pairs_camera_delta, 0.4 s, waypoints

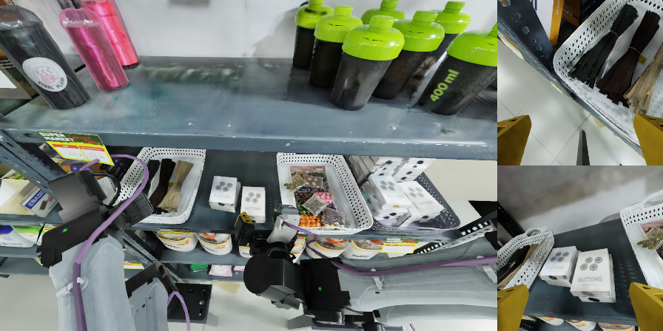R 36 132 480, -20 -56 80, 93 13 33, 90. L -332 127 488, -41 11 90, 79 -45 42, 93. Camera 584, 0 -67 -74

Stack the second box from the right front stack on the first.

R: position x=-2 y=+0 z=+1 rotation rx=-0.3 ry=-0.3 rz=-0.1 grip=+1 | L: position x=+0 y=+0 z=+0 grip=+1
